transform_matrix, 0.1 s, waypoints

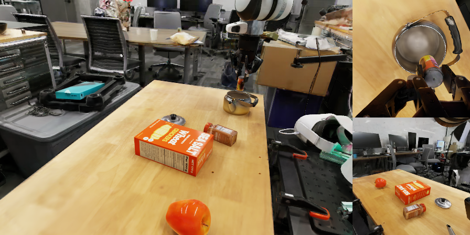R 361 -355 150, 0 0 -100, -84 54 0, 27. Camera 346 573 423, 26 -85 -46, -95 -31 4
matrix: -0.537 -0.843 -0.001 0.361 -0.843 0.537 -0.004 -0.355 0.004 -0.002 -1.000 0.150; gripper: 0.027

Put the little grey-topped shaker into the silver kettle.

matrix: -0.525 -0.851 0.000 0.364 -0.851 0.525 -0.002 -0.357 0.002 -0.001 -1.000 0.146; gripper: 0.000
